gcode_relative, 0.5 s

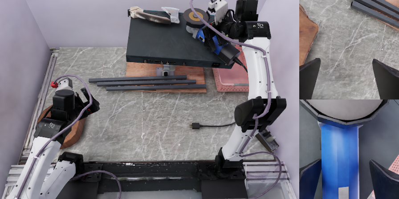R 456 -260 350, 72 36 -60, 57 -79 21, 79. L 226 256 191, 80 -6 -60, 22 -90 39, 88. Camera -210 21 958, 52 -2 -85, -2 -100 2

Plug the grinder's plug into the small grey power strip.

T1 G91 G1 X-0.1 Y-2.9 Z2.8 A-0.1 B-0.2 C-0.5 S80.4
